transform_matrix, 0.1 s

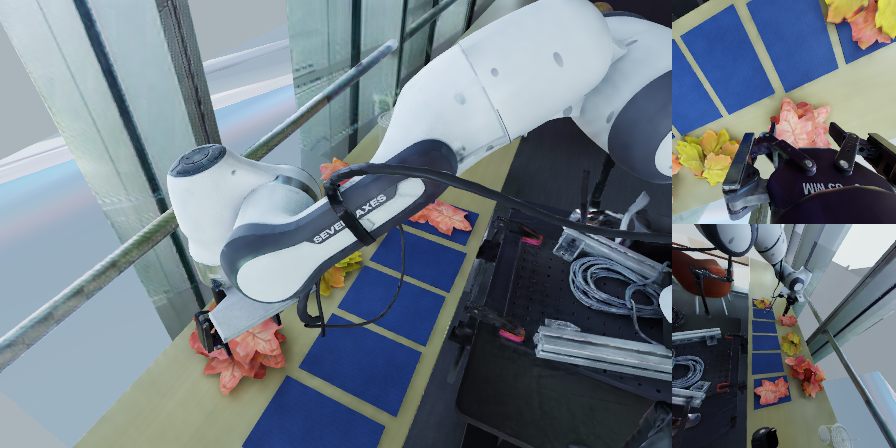R 644 393 88, -8 3 -100, 39 92 0, 90. Camera 345 637 682, 37 -64 -68, -87 -50 0
matrix: -0.919 0.387 -0.076 0.644 0.385 0.922 0.033 0.393 0.083 0.001 -0.997 0.088; gripper: 0.090

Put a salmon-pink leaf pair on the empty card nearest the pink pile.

matrix: -0.907 0.411 -0.091 0.639 0.409 0.911 0.047 0.394 0.103 0.006 -0.995 0.067
